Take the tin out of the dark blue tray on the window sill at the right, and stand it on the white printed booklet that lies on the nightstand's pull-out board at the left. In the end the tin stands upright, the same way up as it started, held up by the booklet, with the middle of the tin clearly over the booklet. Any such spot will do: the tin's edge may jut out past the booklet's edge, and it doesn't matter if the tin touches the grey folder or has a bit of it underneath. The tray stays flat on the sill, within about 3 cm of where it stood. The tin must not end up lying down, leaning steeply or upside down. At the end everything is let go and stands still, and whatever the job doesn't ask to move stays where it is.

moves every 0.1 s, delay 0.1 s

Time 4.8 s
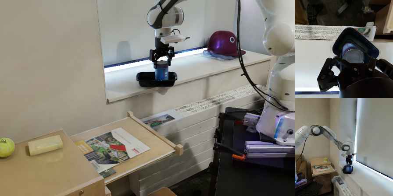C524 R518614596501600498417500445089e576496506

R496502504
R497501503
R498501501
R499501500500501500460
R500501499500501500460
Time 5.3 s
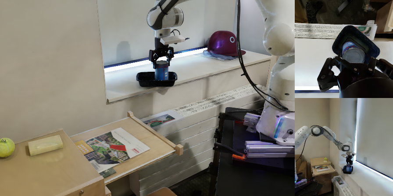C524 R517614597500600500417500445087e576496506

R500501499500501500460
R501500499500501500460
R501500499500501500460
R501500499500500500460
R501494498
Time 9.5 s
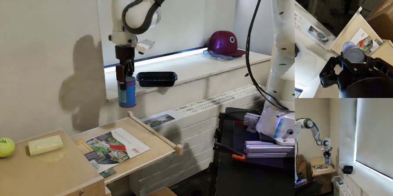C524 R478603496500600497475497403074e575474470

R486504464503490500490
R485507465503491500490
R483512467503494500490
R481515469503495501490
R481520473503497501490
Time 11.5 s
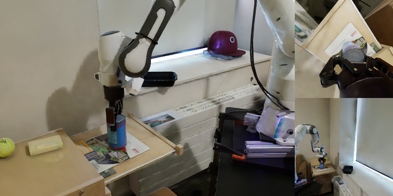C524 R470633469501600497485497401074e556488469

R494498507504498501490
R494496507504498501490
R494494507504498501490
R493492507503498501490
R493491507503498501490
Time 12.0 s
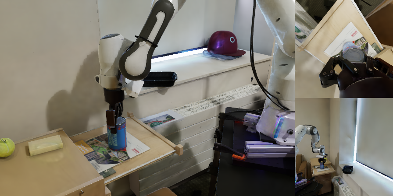C524 R470635469501600497485497401074e555489469

R495492506503498501490
R498494504
R501496502
R503496500
R503497500
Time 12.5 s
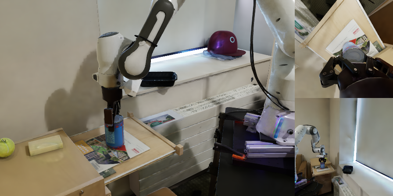C524 R468634471499600500487500401074e555489469

R503497500
R504497500
R504498500
R504498500
R504499500
R503500500
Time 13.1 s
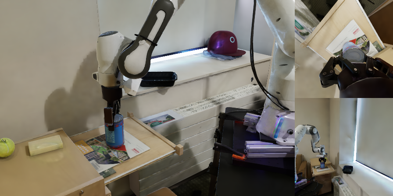C524 R468633471500600500487500401074e555489469

R503500499
R502501499
hold
hold
hold
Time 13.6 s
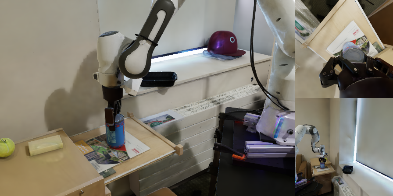C524 R469633471500600500487500401074e556489469

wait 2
R499503500
R499507500
R499509500
R499511500
R498511500
R496511500
R495509500499500501515
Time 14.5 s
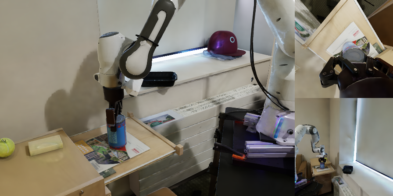C524 R470634471501600500487501401074e556489469

R494509500499500501515
R494507500499500501515
R494506500499500501508
R495500500
R495493500
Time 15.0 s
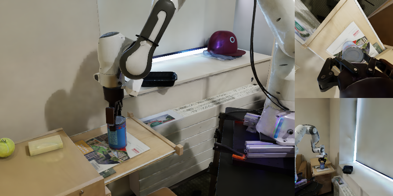C524 R470633471501600501487501401089e556488468

R496479500
R498467499
R501455498
R504448496
R506452495497500498500
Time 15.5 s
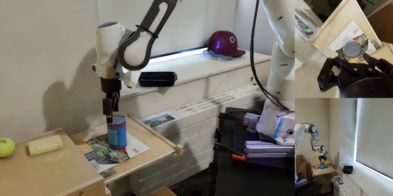C524 R467623472498600502487502401089e560484467

R508460495497500498500
R509478495496499498500
R509493495496499498500
R509504495496498498500
R507508495496498498500
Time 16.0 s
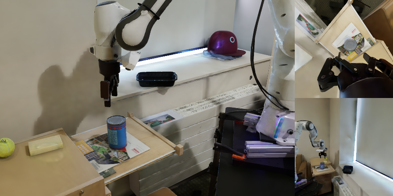C524 R467609472498600504485503401089e567478465

R506508495495498498500
R505507495496498498500
R503506496496498498500
R501505497497498499500
R499504498
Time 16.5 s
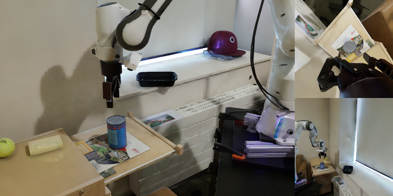C524 R469610471500600501486501401089e567478465

R498504499
R498503500
R497501500
R497500500
R496499500
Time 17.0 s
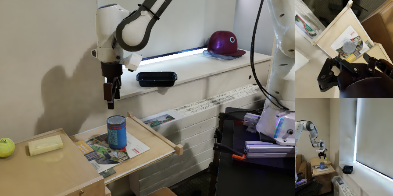C524 R469611471500600499488500401089e567478466

R496499500
R496499501
R497500501
hold
hold
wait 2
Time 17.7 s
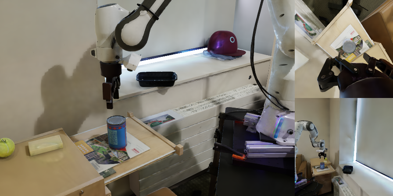C524 R468611471500600499488499401089e567478466

hold
hold
hold
hold
hold
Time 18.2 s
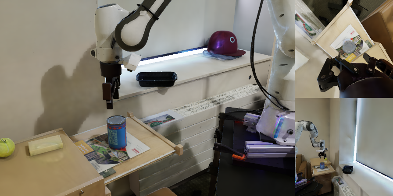C524 R468611471500600499488499401089e566478466

hold
hold
hold
hold
hold
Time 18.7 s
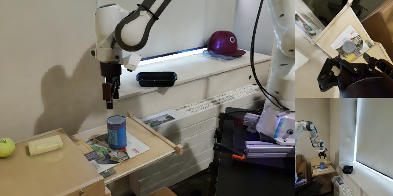C524 R468611471500600499488499401089e566478466

hold
hold
hold
hold
hold
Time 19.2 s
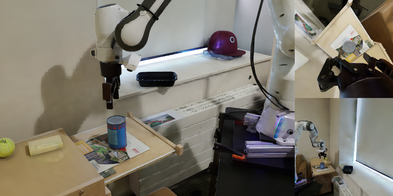C524 R468611471500600499488499401089e566478466

done
